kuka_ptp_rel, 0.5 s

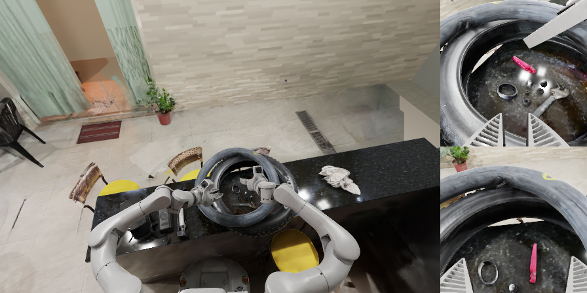R joints 1 -74 -67 -121 127 -39 -57, 634 -241 206, 68 5 -73, 8 -100 0, 118. L joints 7 48 58 -122 -106 58 36, 549 -49 200, 49 -53 -70, -74 -68 -1, 26. Camera -57 -53 1269, 67 -1 -75, -2 -100 -1

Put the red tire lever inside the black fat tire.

END
